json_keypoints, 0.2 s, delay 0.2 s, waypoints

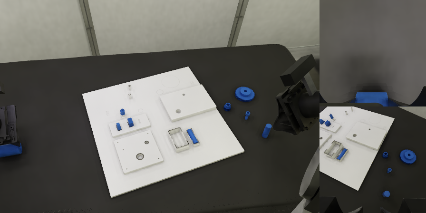R 283 -374 125, 57 41 -71, 57 -82 -1, 31. L 400 340 36, 49 2 -87, 5 -100 1, 54. Camera -121 -5 711, 66 -10 -75, -16 -99 -1
{"right": {"points": [214.6, -422.4, 210.4, 268.7, -352.5, 125.2, 298.1, -394.7, 124.8]}, "left": {"points": [341.6, 337.5, 140.6, 401.8, 302.4, 36.1, 398.0, 376.7, 35.4]}}

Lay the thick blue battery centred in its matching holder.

{"right": {"points": [214.4, -422.4, 209.0, 269.4, -352.1, 124.7, 298.8, -394.7, 124.2]}, "left": {"points": [336.9, 259.1, 207.8, 388.8, 215.0, 104.3, 403.3, 274.7, 104.4]}}
